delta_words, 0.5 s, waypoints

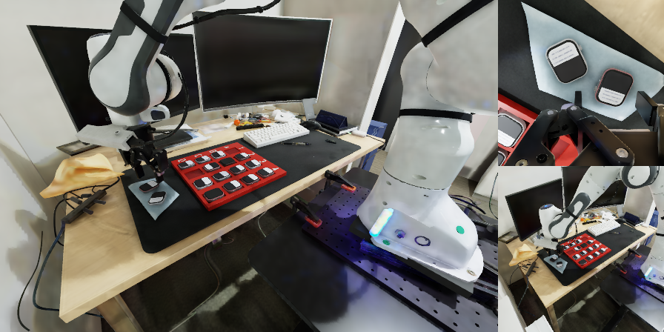R -287 325 469, -1 100 0, -94 -1 33, 66. Camera 368, 0 52 86, 100 -1 0

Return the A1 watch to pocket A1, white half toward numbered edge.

R left 13 down 22 cw 15 tipright 1 open 1
